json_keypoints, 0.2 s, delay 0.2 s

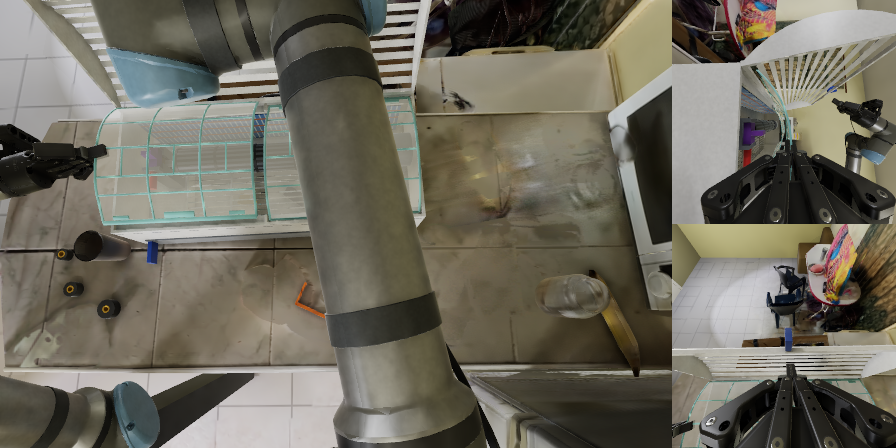R 730 -34 422, 53 3 -85, 4 -100 0, 0. L 580 262 203, 30 -95 -3, 1 -3 100, 3. Camera 295 -217 852, 21 4 -98, 0 -100 -5
{"right": {"points": [666.6, -36.6, 523.2, 730.1, -23.6, 421.6, 730.9, -43.6, 421.6]}, "left": {"points": [544.3, 376.5, 207.4, 580.6, 261.7, 215.1, 580.3, 262.5, 191.7]}}

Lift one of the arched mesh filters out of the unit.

{"right": {"points": [645.1, -36.6, 528.8, 708.6, -23.9, 427.3, 709.4, -43.9, 427.3]}, "left": {"points": [549.6, 482.4, 227.2, 585.9, 367.7, 231.6, 585.7, 368.6, 211.5]}}
